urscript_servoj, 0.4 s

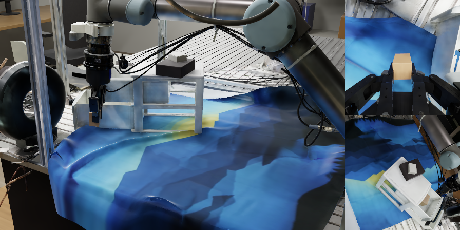R joints 5 -45 46 -95 -88 -20, 799 187 84, 7 4 -100, 44 -90 0, 30. Camera 33 1107 564, 44 -82 -37, -88 -48 1
servoj([0.0877, -0.7839, 0.8025, -1.6605, -1.5307, -0.3464])
rq_move(166)

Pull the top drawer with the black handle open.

servoj([0.0997, -0.7148, 0.6820, -1.6224, -1.5318, -0.3343])
rq_move(255)
